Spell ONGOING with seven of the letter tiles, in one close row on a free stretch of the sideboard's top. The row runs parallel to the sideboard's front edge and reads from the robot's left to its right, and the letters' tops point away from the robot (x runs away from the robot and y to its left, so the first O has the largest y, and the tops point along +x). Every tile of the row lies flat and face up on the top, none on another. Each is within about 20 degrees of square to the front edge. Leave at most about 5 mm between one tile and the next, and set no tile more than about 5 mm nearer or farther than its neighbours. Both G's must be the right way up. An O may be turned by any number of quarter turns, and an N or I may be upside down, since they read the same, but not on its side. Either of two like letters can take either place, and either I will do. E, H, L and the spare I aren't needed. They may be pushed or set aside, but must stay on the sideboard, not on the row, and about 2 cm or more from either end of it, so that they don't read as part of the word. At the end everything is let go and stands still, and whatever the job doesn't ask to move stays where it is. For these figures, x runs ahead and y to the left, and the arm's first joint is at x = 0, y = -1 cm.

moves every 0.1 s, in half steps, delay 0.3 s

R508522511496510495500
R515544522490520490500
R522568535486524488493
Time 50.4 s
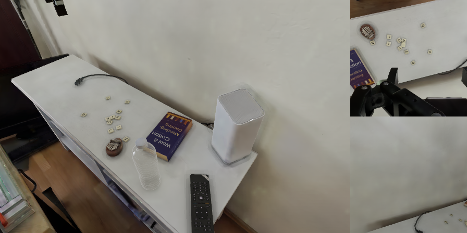C544 R422539386490599509437487576084e345441301

R529584539484524487493
R537592541483524489495
R533570527487518490500
R535568528490518492500
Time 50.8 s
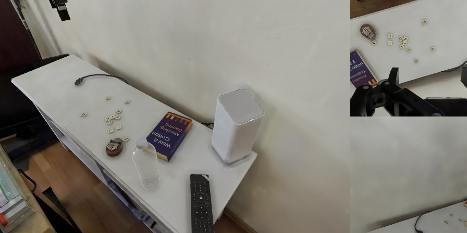C544 R422545391495600506443492582076e348440305

R537568532494520494500
R540574538494522494500
R535558531495518497500
R536562534495518497493
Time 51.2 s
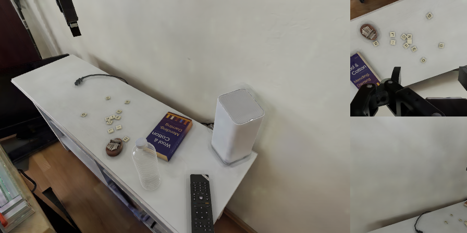C544 R425557395498600502451497587077e355439314

R539568537497520498493
R541578541497522496494
R534562533497516498500
R533568535497516498500
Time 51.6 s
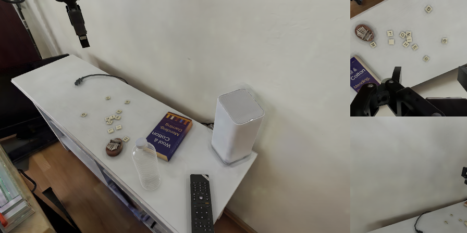C544 R427565398499600501458499591072e361439321

R536572538497518498500
R538580542499522497500
R533564535499516497500
R531570535498516499493
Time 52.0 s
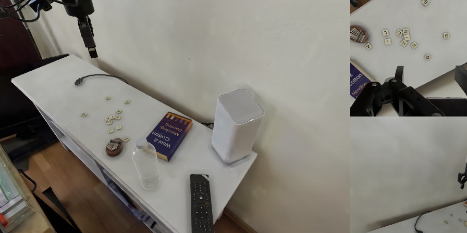C544 R430577403499600500466499594069e370441330

R532576536498518499493
R534584542499522497495
R529568534499516497500
R527574533499516497500
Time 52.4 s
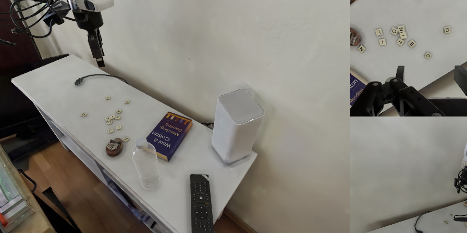C544 R433587406499600500474499597062e377444338

R528578536499518497500
R529586539499522497500
R525568532498516499500
R526576531497516498492
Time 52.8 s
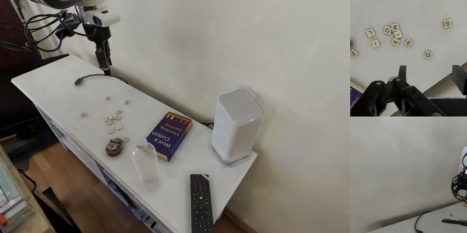C544 R435598410499600501483499598062e385450346

R528580532497518496492
R529592534499522497494
R525574530499516497500
R524576527499516497500
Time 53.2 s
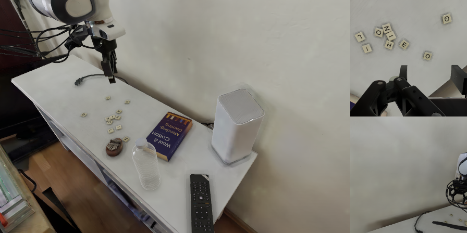C544 R436607413498600500490500599057e390455352

R525572525499516497500
R523570524499516497500
R520564525499516497500
R519556524500514496500
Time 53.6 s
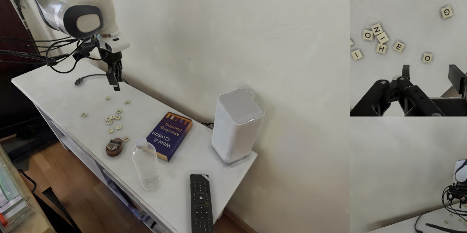C544 R438619415498600500499500600054e396463360

R518546521502514497494
R514538519501514498494
R514532517501516498500
R515526515501514498500
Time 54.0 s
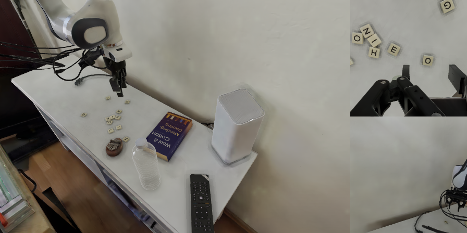C544 R439627417499600499504501600052e398469365

R512524516501514498500
R512524516501514498500
R512524516501514498500
R511520513501510498500
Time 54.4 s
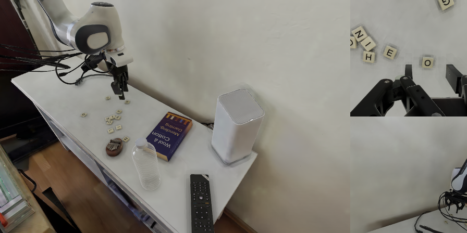C544 R440631417499600499509501600047e400472367

R511514513501508498500
R510508510502506497500
R510506510502506497500
R509504509
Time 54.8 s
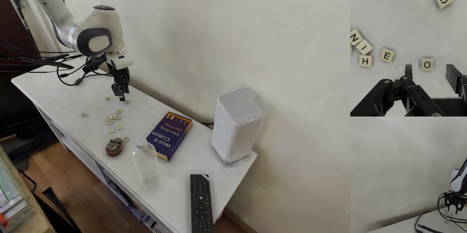C544 R440633418499600499512501599047e400474368

R509504509
R507504508
R505504507
R503502504
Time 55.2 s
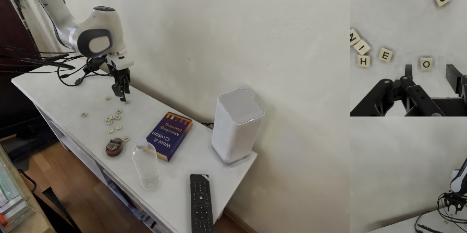C544 R441634418499600500514500599047e400475369

hold
hold
hold
hold
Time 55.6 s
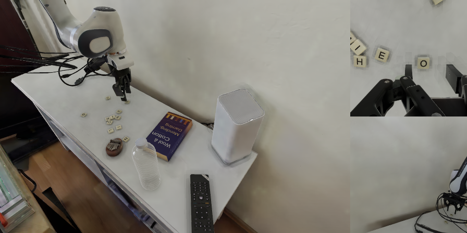C544 R441634419500600500515500599047e400475369

hold
R501504498500500500490
R501510498499498502490
R502516497499498502493
R504518497
R504520497
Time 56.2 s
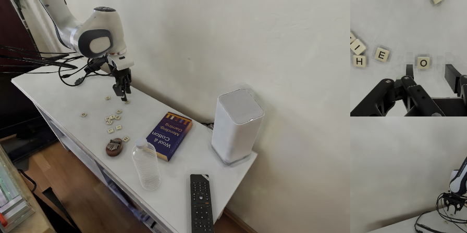C544 R441634419500600500515500599041e400476370

R505520498
R505522498
R505522498
R505520498
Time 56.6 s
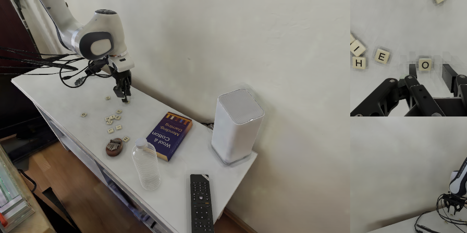C544 R441636419500600499515501599037e401477370

R504518500
R504516500
R504514500
R504512500
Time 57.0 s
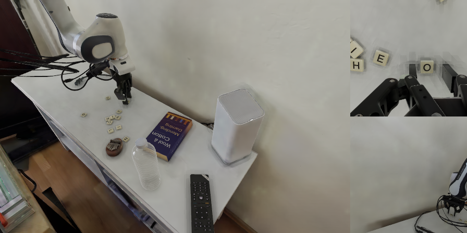C544 R441640419500600499515501599037e401480371

R503512499
R503512499
R503514499
R503516499
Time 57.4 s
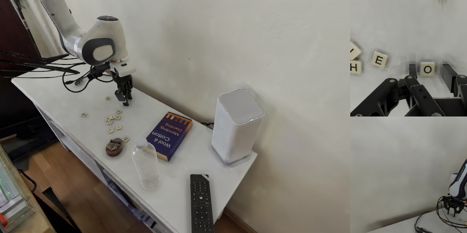C544 R442641419500600499515501599037e402481372

R503520499
R500500500500500500500
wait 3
R500496500
R500492500
R500492500
R500492500
R498494499
R498494499
R498494499502500501462
R499494497502500501462
R499494497502500501466
R497496496500498500475
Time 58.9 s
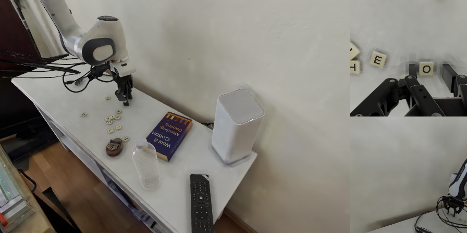C544 R442641419500600499516501599036e402481372

R497496496500498500483
R497496496500498500483
R497496496500498500483
R496496495
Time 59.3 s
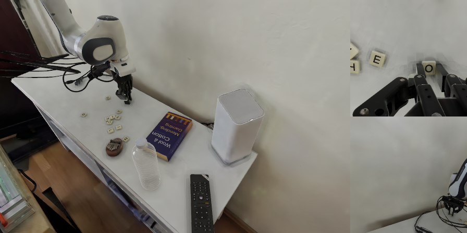C544 R442641419500600500516500599018e402481372

R496498495
R497498496
hold
R500476500
R502454501
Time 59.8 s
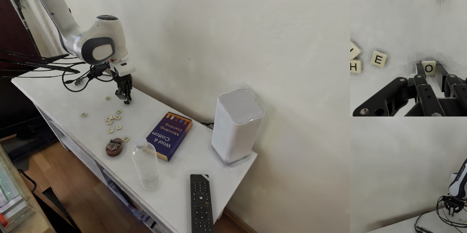C544 R442640419500600499516500599018e402480372

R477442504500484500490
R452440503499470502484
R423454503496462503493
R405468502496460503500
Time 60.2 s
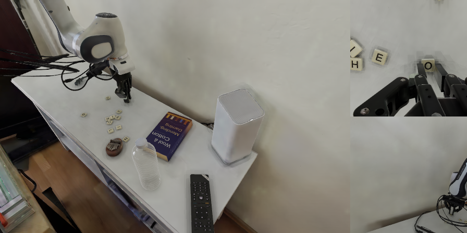C544 R442637419501600500514500599012e401478371

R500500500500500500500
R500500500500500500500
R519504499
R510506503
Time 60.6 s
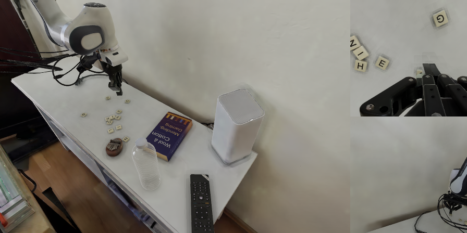C544 R432631421500600501498499600000e397472369

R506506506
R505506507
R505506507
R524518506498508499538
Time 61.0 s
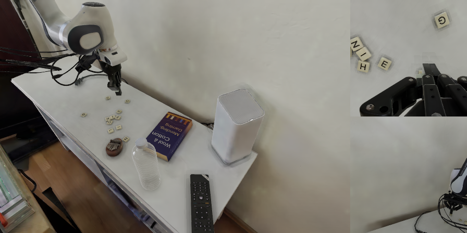C544 R433630420500600501500499600000e397471368

R540528506497516501538
R544532506497518501534
R545540505497524501525
R538542505496526503516
R530542508496526503507
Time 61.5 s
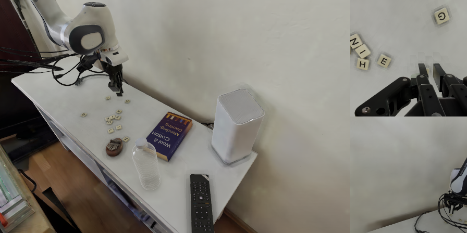C544 R436631420501600501502499600017e397472369

R520534509496520503500
R513532510496514503500
R508532507498510503500
R505532507498508503500
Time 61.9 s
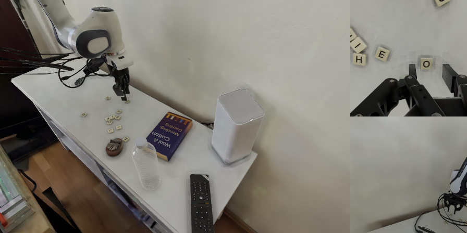C544 R441634420501600501510499599038e399475370

R506532506499508502500
R505532507499508502500
R505532507499508502500
R506528510500508500500
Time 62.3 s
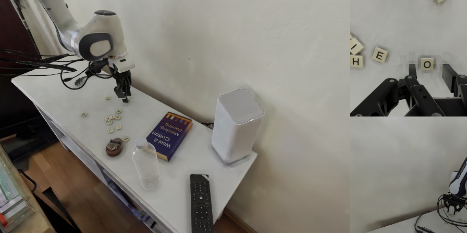C544 R441637419501600500512500599038e400478371

R506524510500508500500
R508518511500508500500
R508516511500508500500
R508514511500508500500
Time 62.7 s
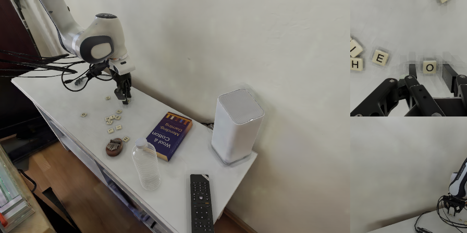C544 R441639419500600500512500599038e401479372

R506516510500508500500
R504514509
R502512505
R500506504
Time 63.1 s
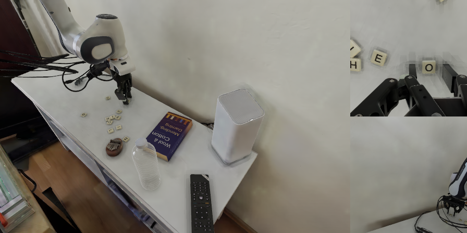C544 R442640420500600500514500599038e401480372

hold
hold
hold
hold
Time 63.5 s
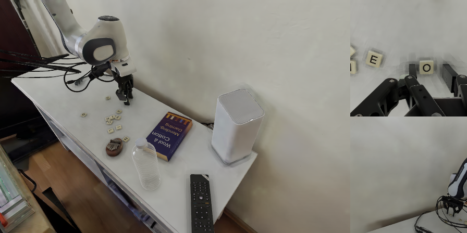C544 R442641420500600500516500599038e402482373

hold
R497502498500498500462
R497502498500498500462
R497500496500498500466
R496498495499498502475
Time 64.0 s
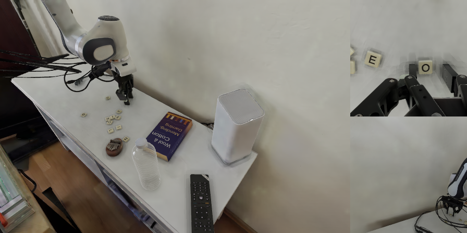C544 R442641421500600500516500599035e402482373

R496500495499498502483
R496500495499498502483
R496500495499498502483
R496500495
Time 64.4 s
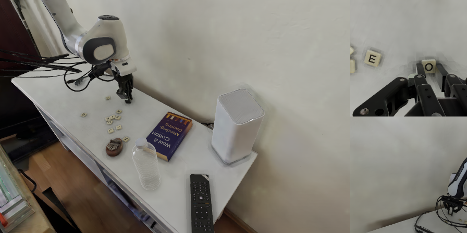C544 R443641421500600500516500599018e402481373

R496500495
R496500495
R496500495
R496474495
R496448495
R473436499500484500490
R453424502501468498490
R424432501501460498490
R406444496498458499490
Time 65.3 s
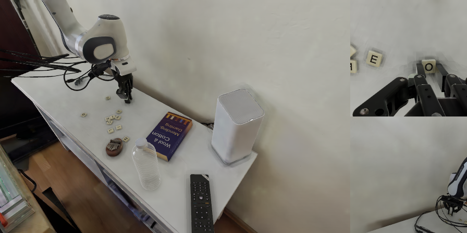C544 R442639421499600500515500599018e400480372

R407454494499460497490
R408464492501460498490
R411468496502460497490
R418472496505462496490
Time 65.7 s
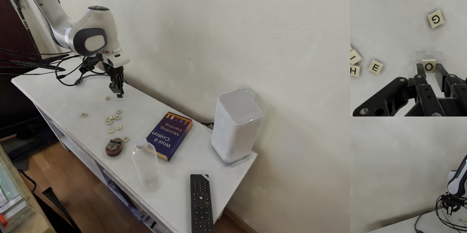C544 R432634423499600499500501600018e396475372

R419476498505462496490
R416478499505460496490
R420480499505462496490
R419484501505460496490
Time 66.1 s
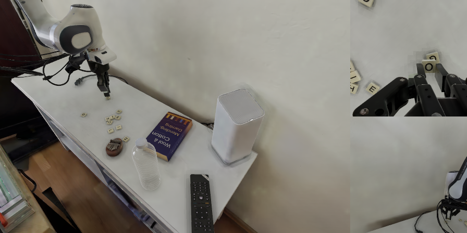C544 R417633424498600498482502598018e391472373

R424488501505460496490
R433488502506462497490
R449496501506462497490
R465504501506464497490
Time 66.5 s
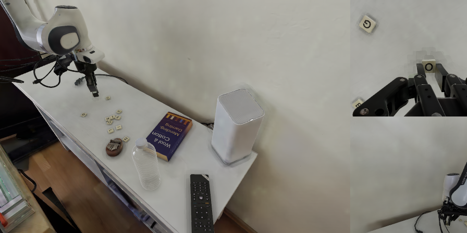C544 R403634425498600497463502593017e385471375

R479508500506466497490
R488510500506472497490
R497510501505466498490
R502508501505458498490
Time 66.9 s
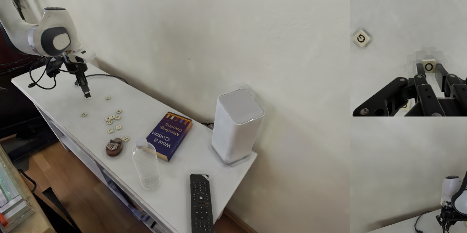C544 R395636425499600498448501586017e382471377

R504506505505450498490
R510504508505446498490
R511506509507460499490
R513510510507476499490
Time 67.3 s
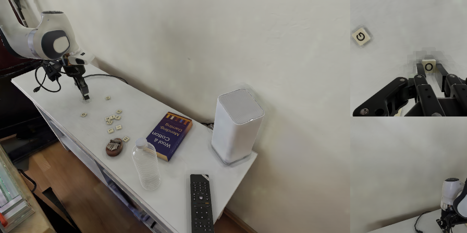C544 R393638424499600497436502577017e382473378

R509510509507486499490
R507510508507490499490
R506506510507492499490
R508500511506494497490
